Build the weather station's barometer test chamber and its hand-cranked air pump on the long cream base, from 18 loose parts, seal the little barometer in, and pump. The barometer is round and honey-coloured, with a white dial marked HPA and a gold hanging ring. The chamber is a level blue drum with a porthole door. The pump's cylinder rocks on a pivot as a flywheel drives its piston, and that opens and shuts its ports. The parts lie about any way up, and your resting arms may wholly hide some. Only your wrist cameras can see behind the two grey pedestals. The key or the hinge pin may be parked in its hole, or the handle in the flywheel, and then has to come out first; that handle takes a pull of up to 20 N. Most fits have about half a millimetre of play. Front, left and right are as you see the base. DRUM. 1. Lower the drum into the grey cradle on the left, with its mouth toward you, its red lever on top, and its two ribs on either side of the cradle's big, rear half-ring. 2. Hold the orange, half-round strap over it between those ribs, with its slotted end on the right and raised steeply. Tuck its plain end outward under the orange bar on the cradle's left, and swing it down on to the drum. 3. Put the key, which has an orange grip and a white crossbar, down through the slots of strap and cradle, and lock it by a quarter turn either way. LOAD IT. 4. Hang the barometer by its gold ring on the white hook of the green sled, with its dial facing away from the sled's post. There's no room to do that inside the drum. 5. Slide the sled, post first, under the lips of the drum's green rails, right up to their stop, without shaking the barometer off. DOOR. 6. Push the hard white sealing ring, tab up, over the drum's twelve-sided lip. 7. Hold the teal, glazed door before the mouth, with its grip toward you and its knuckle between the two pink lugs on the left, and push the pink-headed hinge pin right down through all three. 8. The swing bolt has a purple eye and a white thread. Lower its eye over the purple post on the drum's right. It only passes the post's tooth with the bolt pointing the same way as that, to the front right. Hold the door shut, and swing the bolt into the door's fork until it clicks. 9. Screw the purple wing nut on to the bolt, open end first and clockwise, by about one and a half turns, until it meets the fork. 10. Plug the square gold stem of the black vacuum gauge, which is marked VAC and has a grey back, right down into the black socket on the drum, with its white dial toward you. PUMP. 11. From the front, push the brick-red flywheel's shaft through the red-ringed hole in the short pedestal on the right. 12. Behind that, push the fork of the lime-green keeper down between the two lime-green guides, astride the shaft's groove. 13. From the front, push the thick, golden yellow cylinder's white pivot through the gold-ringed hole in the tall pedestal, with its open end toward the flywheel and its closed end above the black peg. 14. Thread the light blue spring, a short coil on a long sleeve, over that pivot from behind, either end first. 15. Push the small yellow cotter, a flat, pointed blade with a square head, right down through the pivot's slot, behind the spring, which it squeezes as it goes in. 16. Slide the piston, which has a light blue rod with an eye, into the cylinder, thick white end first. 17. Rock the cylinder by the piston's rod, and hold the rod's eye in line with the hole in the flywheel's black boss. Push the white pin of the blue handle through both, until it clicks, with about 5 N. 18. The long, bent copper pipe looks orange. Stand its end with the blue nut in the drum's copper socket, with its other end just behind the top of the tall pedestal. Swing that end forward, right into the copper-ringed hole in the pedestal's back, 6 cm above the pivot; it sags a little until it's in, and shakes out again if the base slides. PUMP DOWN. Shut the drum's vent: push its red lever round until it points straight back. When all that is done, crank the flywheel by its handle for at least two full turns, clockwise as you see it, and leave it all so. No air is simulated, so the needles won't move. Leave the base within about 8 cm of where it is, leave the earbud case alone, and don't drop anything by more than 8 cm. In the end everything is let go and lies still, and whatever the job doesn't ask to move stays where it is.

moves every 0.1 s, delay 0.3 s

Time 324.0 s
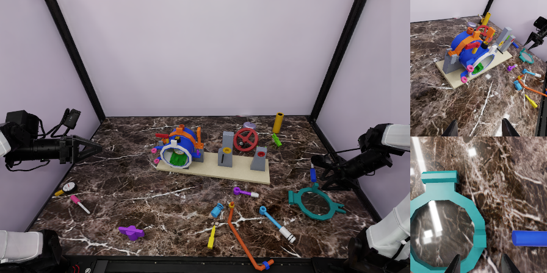C540 R597642358451586514530501595039 L416599363584537539553460425044

R494507505 L500502499
R493508504 L500502499
R492509504 L500502499
R491509504 L500502499
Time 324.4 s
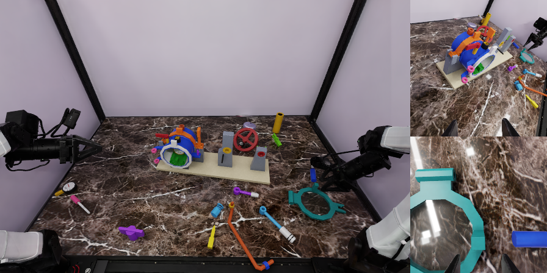C540 R597644358452586515531500595039 L416599363584537540553460425044

R491510504 L500502499
R491510504 L500502499
R491511504 L500502499
R491511503 L499502499
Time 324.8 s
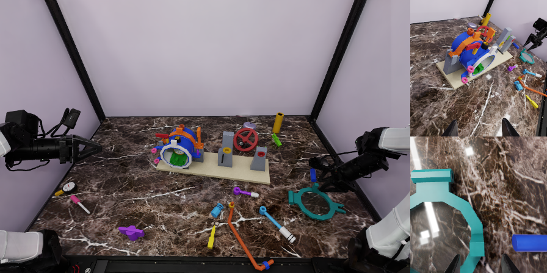C540 R596645359452586516531499595039 L416599363584537540553460425044

R491512503 L499502499
R491511502 L500502499
R491510501499499502500 L500502499
R491509501 L500502499
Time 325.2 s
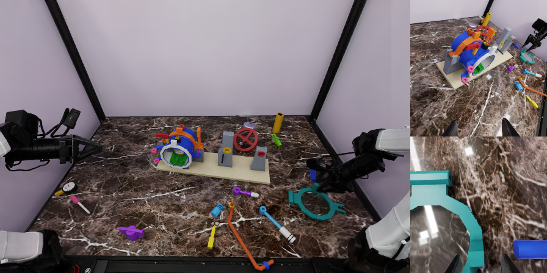C540 R595647359452586516531499595039 L416599363584537540553460425044

R492509501498499502500
R492508500
R493507500
R494506500
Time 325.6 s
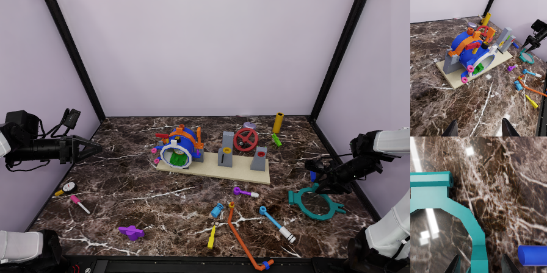C540 R594648359452586515530500595039 L416599363584537540553460425044

R494505501
R494506501
R494506501
R495505500
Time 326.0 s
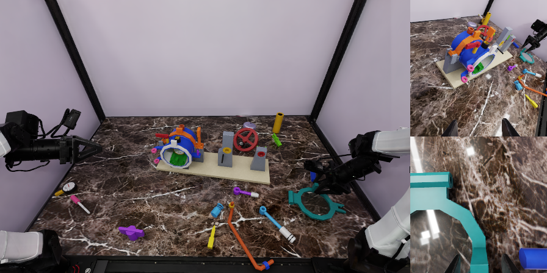C540 R594649359452586515530501595039 L416600363584537539553459426044

R497502500
R499500501
hold
R499500501501500501462
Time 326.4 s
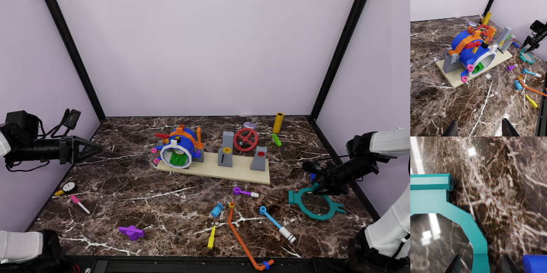C540 R592650359451586514530502595039 L416600363584537539553459426044

R500500500500500501462
R500500499500500500477
R500500499500500500489
R500500500500500500488
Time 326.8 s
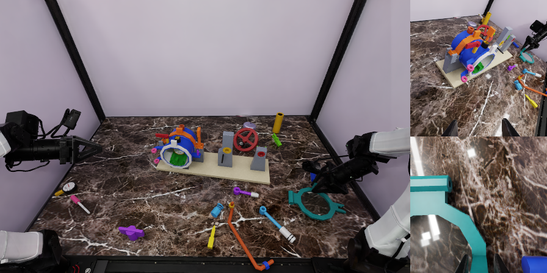C540 R592650359450586514530501595013 L416600363584537539553459426044

R500500500500500500488
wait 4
R500488500
R500475500
R495458499499496504490
R490441499499493507490
R482431499499488512490
R472429493497484517490
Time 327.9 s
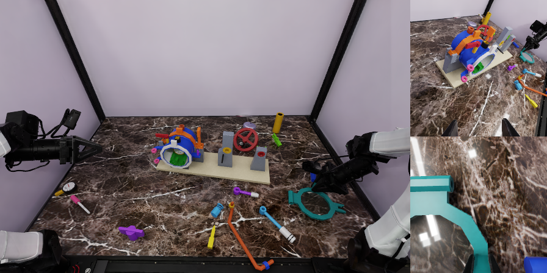C540 R592648359449585512530504595013 L416600363584537539553459426044

R461437491497479515490
R454446491497476512490
R451463494500474505490
R453474497502475500490
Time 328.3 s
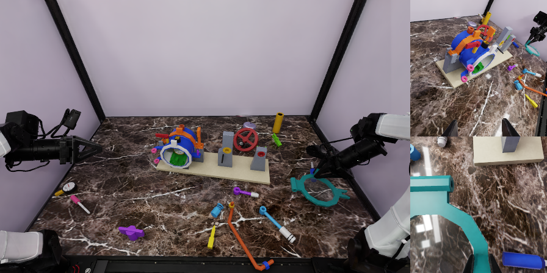C540 R588630362441580508518503598013 L416600363584537539553459426044

R456483501506478495490
R458488505509480492490
R460492508513482489490
R462493513516484488490
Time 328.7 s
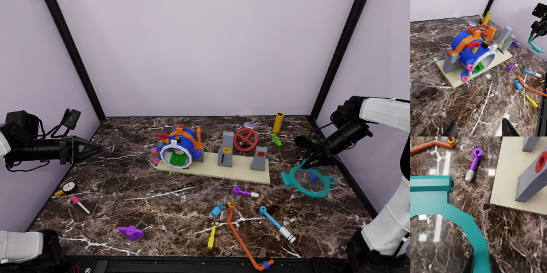C540 R570622362439579492488500599013 L416600363584537539553459426044

R475494515514490490490
R475492517515492492490
R473491518517493492490
R473490517516493493490
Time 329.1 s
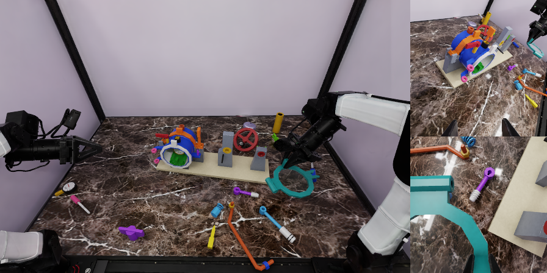C540 R557622362447584489469493595013 L416600363584537539553459426044

R465487515518493494490
R464485516519494496490
R463484517520495496490
R460480515521495498490
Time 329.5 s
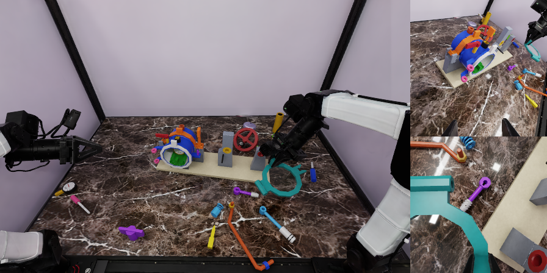C540 R547621363453588492459486590013 L416600363584537539553459426044

R458477516522495500490
R457475515522496501490
R469476517519499502490
R468473516519499503490
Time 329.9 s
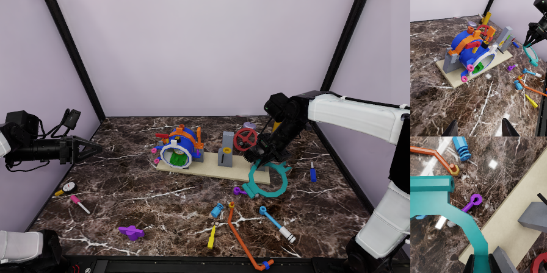C540 R535621362456590498449477583013 L416600363584537539553459426044

R467472515520499504490
R459468512521498505490
R465469512519499505490
R465466512519499507490
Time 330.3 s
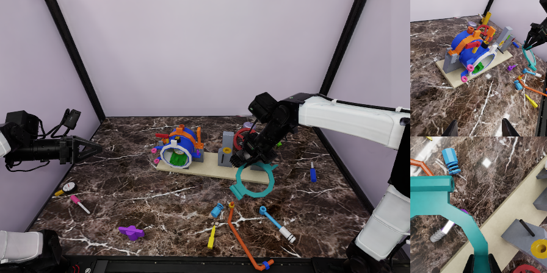C540 R525619362456590505444469577013 L416600363584537539553459426044

R464465512519500508490
R458462509521499509490
R464464509518500509490
R463461509519500510490
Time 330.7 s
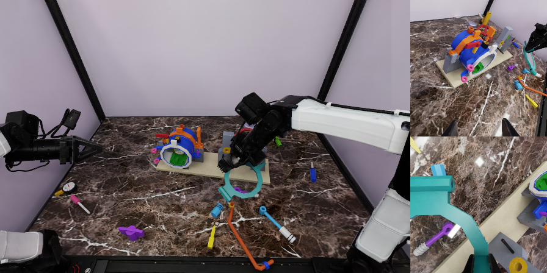C540 R514616359454588512440459568013 L416600363584537539553459426044

R463459510519501511490
R457455506521500512490
R463458508518500512490
R463457506518501512490
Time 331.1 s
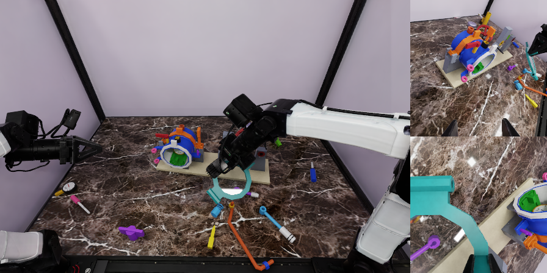C540 R506613356451585517438452562013 L416600363584537539553459426044

R463455508518502513490
R457451504519501514490
R463455505517501514490
R458448501519501516490
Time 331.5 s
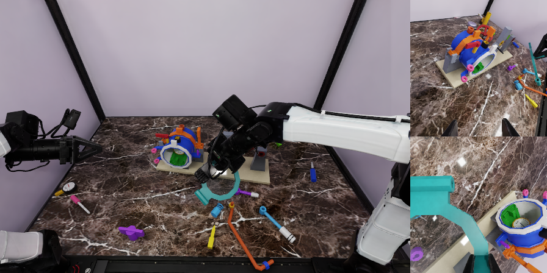C540 R497609352446581522437444554013 L416600363584537539553459426044

R454442498521501518490
R444431492525500521490
R453437496521501520490
R454433498522502521490
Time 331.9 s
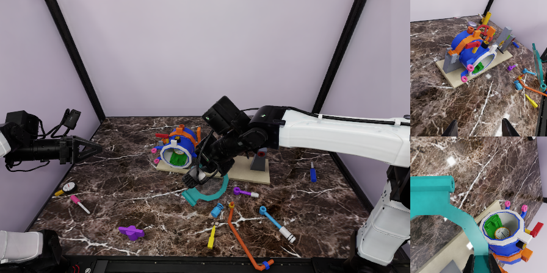C540 R487604348441576527438435544013 L416600363584537539553459426044

R457429504524504521490
R465434509522505518490
R461427505525504520490
R464426509528505518490
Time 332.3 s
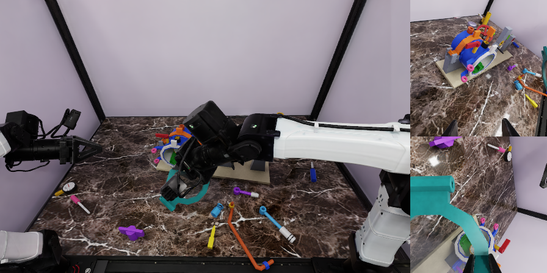C540 R474596340432566532442425531013 L416600363584537539553459426044

R472433514524506517490
R472430519527508516490
R476433525528511515490
R473430530532513515490
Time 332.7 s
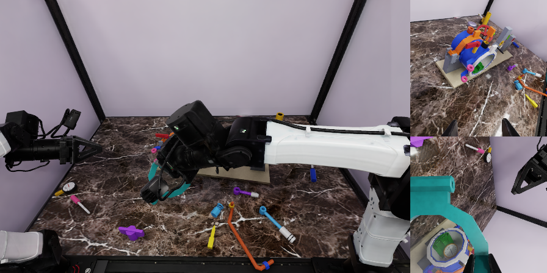C540 R463587337426555540447417516013 L416600363584537539553459426044

R472437534532517516490
R474444537531520516490
R480460541526524519490
R486471542521527522490
